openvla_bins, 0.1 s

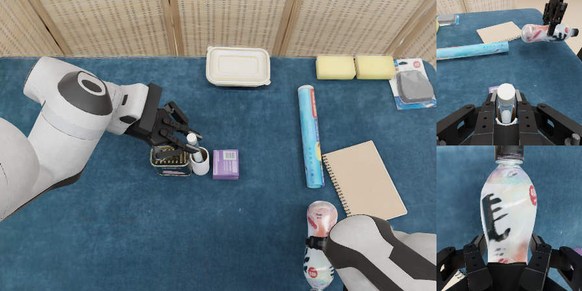R 237 226 743, -33 18 93, -92 -27 -28, 58. L -58 -8 729, 77 34 54, -17 92 -34, 21. Camera 862, 1 -36 -93

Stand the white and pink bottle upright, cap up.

131 128 127 120 130 121 54 128 129 128 126 128 128 180
